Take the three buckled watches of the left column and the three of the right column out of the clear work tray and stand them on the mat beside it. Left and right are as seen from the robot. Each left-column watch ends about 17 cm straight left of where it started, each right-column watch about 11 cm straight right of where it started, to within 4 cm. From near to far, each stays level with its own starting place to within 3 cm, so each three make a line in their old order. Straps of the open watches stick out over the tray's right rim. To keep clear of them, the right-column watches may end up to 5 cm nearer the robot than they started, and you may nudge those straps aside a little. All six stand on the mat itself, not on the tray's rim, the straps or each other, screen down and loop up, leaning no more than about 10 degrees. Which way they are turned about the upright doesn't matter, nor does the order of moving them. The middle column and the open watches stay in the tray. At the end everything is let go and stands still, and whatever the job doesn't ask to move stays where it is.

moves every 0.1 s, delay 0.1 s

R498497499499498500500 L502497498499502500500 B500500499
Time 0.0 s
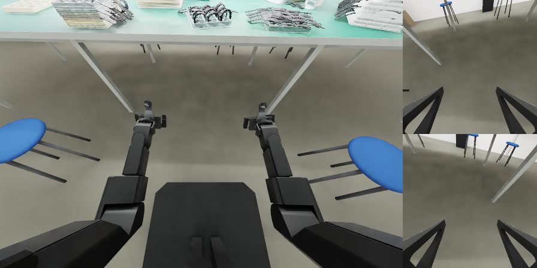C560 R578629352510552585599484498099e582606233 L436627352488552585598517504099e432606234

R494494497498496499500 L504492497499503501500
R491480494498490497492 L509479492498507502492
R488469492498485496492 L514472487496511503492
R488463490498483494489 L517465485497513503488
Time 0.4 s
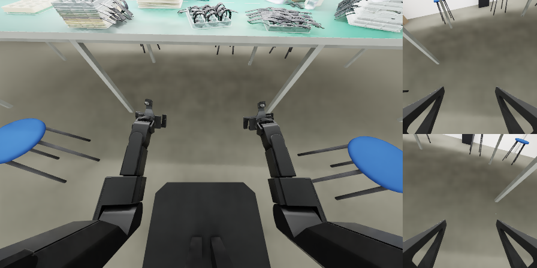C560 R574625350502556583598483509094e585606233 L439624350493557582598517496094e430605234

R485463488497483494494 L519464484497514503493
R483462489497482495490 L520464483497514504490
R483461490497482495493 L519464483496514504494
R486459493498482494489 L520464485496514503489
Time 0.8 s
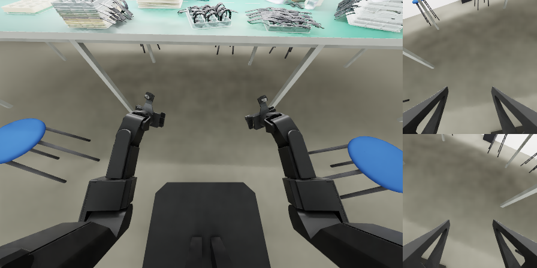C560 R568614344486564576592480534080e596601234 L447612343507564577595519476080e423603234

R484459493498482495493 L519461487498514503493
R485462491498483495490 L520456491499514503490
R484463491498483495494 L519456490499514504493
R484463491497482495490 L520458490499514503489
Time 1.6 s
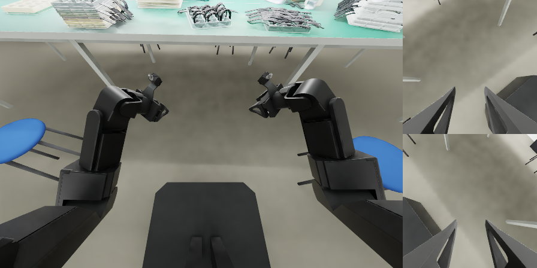C560 R554586335459576551561482577052e612586252 L463587329530577556577515438052e410592248

R490468489497482492494 L520462488498514503493
R486468491497483494492 L519464486497515505492e457434542
R482469489496483495495e514457533 L515464486497514506495e462430540
R484469491496483495500e520443533 L516464487498514506500
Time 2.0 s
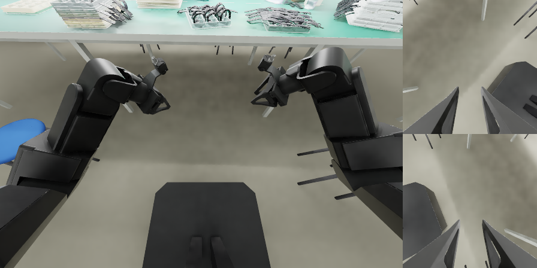C560 R547573330452581534538484591041e620571265 L470574323538582542562511423040e396573263

R492470491496484492500 L519466485497515504500
R490471491495484493500 L519467485497514504500e492442531
R486472491495484495500e506439528 L516466487498513505500e494440529
R492472495495486493500e504435525 L514466487497513505500
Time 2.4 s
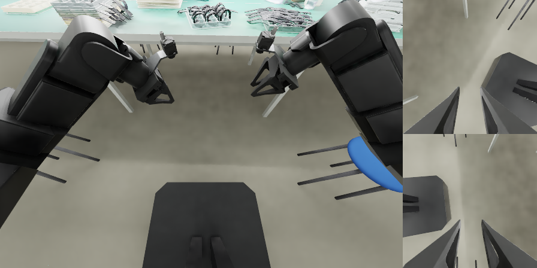C560 R540559323450585515511489599039e625549278 L478560317542587527545507411038e391550277

R494472495495486493500 L517468486496513503500
R491474496495486494500 L518469488496512503500
R488475496495486495500e488444519 L519469489497513503500e510451521
R490482500497490496500e489454514 L514477495499509502500
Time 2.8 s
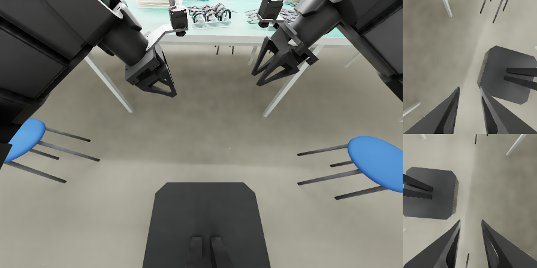C560 R537546318455589497488497599039e625527286 L485548309542590512526501403038e392532285

R492489502498495497500 L508486500500504502500
R496500501497498498500 L505496500e502485503
R497503503 L503498501e500487501
R497501503 L499497503
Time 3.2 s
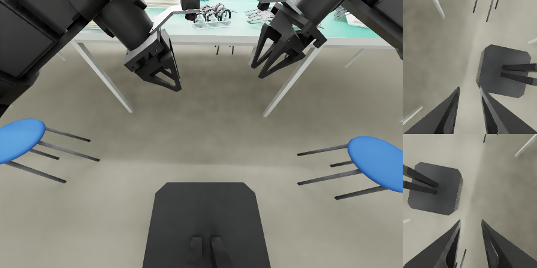C560 R535542317458591492480500598039e622516289 L488543308542591508519500402038e394524289

R497501503 L499499502
R497501502 L499499502
R497501502 L499499502
R497501501 L499499502
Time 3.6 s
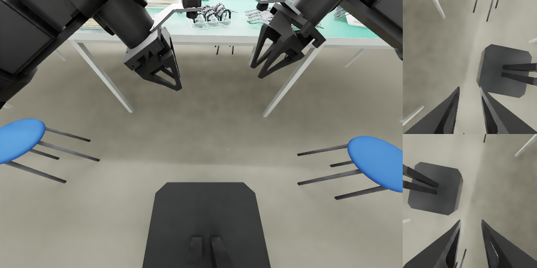C560 R535542318459591491480500598039e622516289 L488543308541591508519500402038e394522289

R499500501
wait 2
B505500500
B510500500
B515499500
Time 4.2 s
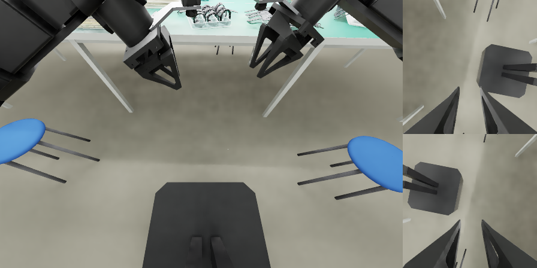C560 R534542318459591491480500598039e622516290 L488543308541591509520500402038e394522290

B519499500
B521499500
B521499500
B521499500
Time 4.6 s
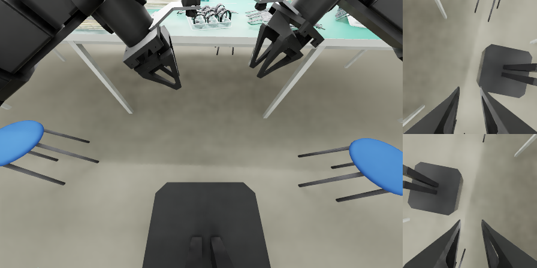C560 R532542320459591491480500598039e619516292 L485543311541591509520500402038e391522291

B520499500
B520499500
B520498500
B520498500
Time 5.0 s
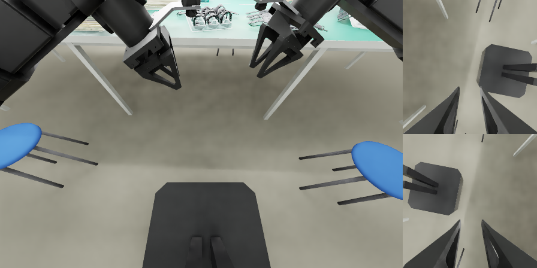C560 R534545316459591491479500598039e621519288 L488545307541591509520500402038e394524287

B521498500
B521498500
B521498500
B521498500
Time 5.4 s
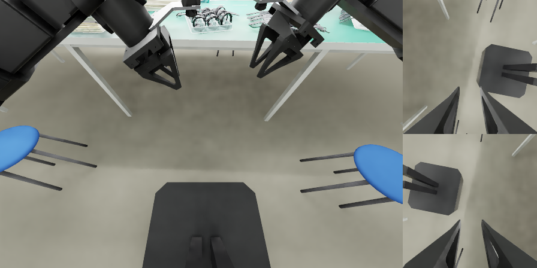C560 R533539320459591491479500598039e620513292 L487539310541591509520500402038e393518290

B521498500
B520498500
B520499500
B520499500
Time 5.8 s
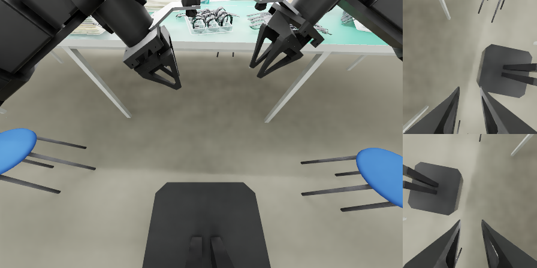C560 R532541317459591491479500598039e619515289 L485541307541591509520500402038e391520288

B520499500
B521498500
B521498500
B521498500
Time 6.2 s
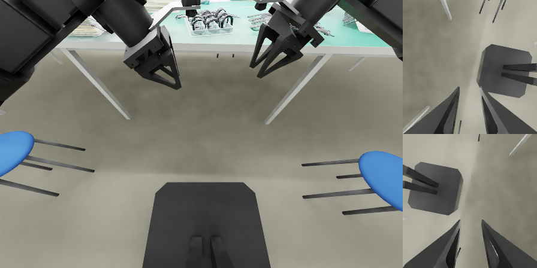C561 R532542319459591491480500598039e619516290 L486542309541591509520500402038e392521290

B521498500
B520498500
B520498500
B520498500
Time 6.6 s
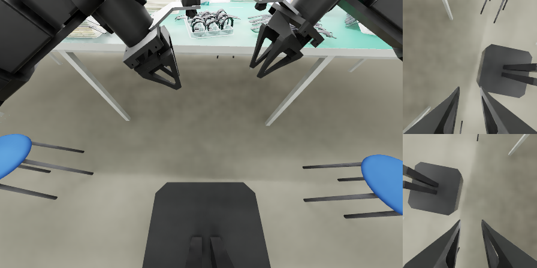C560 R529538320459591491480500598039e617512292 L483539310541591509520500402038e389518291

B520498500
B521498500
B521498500
B521499500
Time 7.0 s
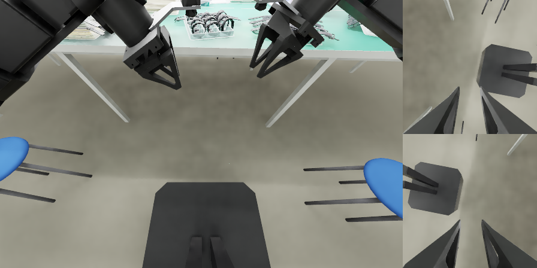C560 R534541319459591491480500598039e621515290 L487541309541591509520500402038e393520290

B521499500
B520499500
B520498500
B520498500
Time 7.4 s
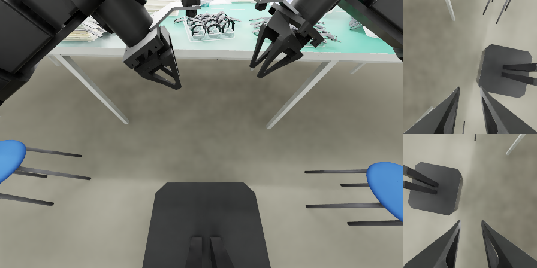C560 R530541319459591492481500598039e617515290 L483541310541591508519500402038e389520291

B520498500
B521498500
B521498500
B521498500
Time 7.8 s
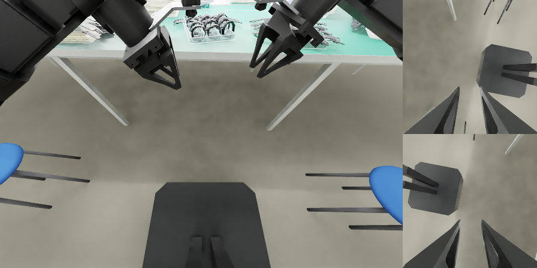C561 R531541318459591492481500598039e618515289 L484541309541591508519500402038e390520291

B521498500
B521498500
B520498500
B520499500
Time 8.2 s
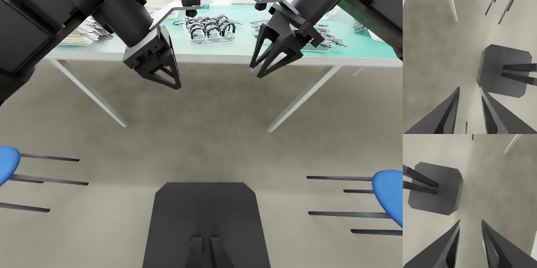C561 R531539316459591492481500598039e618513287 L484539307541591508519500402038e390518289

B520499500
B520499500
B521498500
B521498500
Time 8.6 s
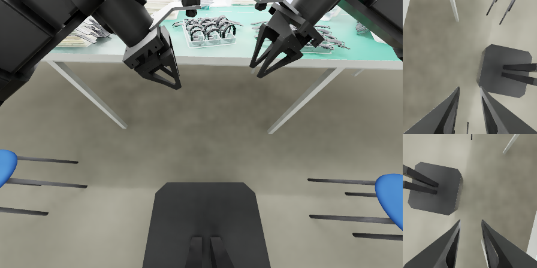C561 R530540317459591491480500598039e618515289 L484541307541591509520500402038e390520288

B521498500
B521498500
B521498500
B520498500
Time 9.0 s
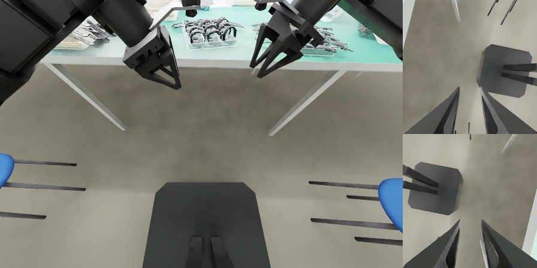C560 R535539321459591491480500598039e623513292 L489539311541591509520500402038e395518292

B520498500
B520498500
B520498500
B521499500
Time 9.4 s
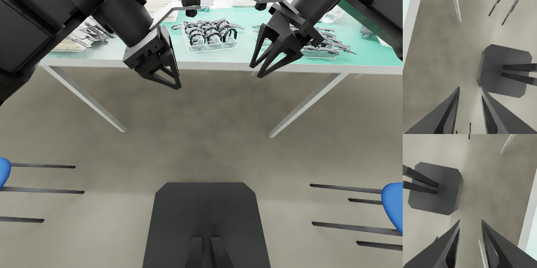C561 R533542319459591491480500598039e620516290 L487542309541591509520500402038e393521290

B521499500
B521499500
B521498500
B520498500
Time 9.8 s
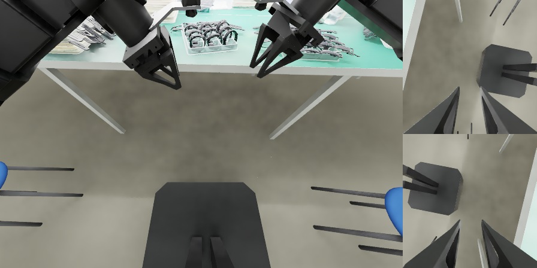C560 R531542320459591491480500598039e618516291 L484542310541591508519500402038e390521292

B520498500
B520498500
B520498500
B521498500
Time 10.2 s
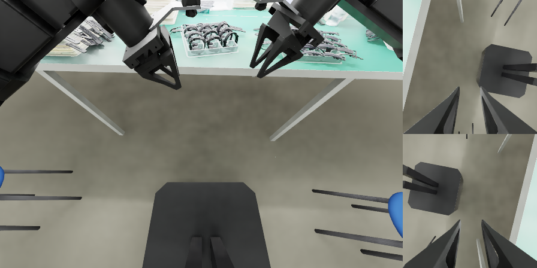C560 R533543316459591491479500598039e620517288 L487544306541591509520500402038e393523287

B521498500
B521498500
B521498500
B520499500
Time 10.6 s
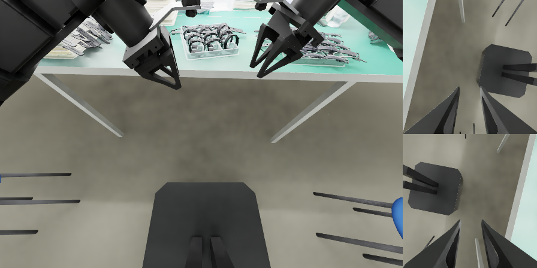C560 R534541321459591491480500598039e621515293 L487541312541591508519500402038e393520293

B520499500
B520499500
B520498500
B521498500
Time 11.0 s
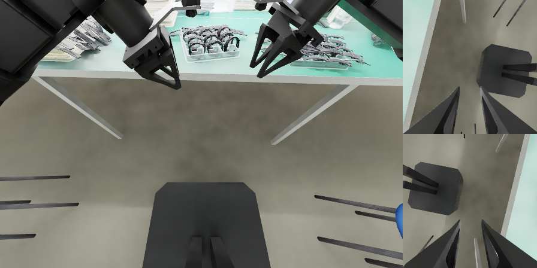C561 R533542318459591491479500598039e621516290 L487542308541591509520500402038e393521289

B521498500
B521498500
B521498500
B520498500
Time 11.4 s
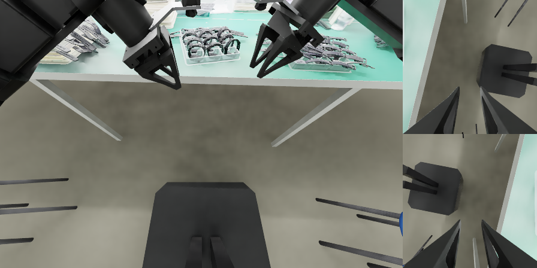C561 R531542318459591491479500598039e619516290 L485542308541591509521500402038e391521288

B520498500
B520498500
B520498500
B521499500
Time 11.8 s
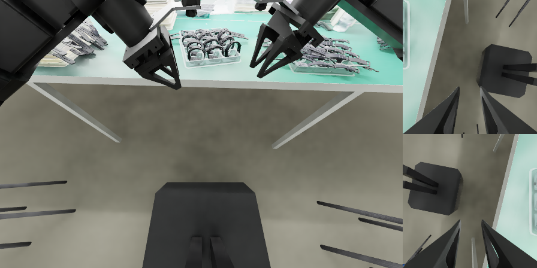C561 R533542317459591491479500598039e620516289 L487542308541591509520500402038e392521288

B521499500
B521499500
B521498500
B520498500
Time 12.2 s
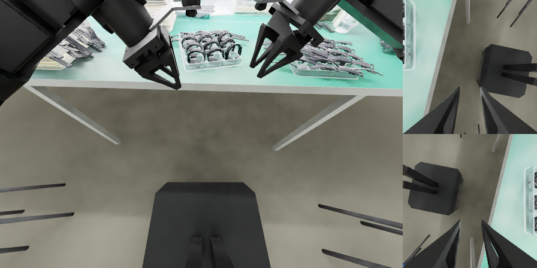C560 R533543316459591492481500598039e620517286 L487543307541591508519500402038e393522289

B520498500
B520498500
B520498500
B521498500
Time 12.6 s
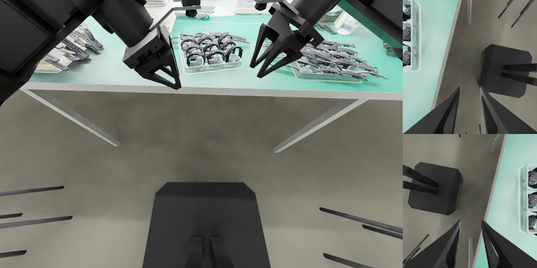C561 R532543318459591491479500598039e620517290 L486543308541591509520500402038e392522289

B521498500
B521498500
B521498500
B520499500
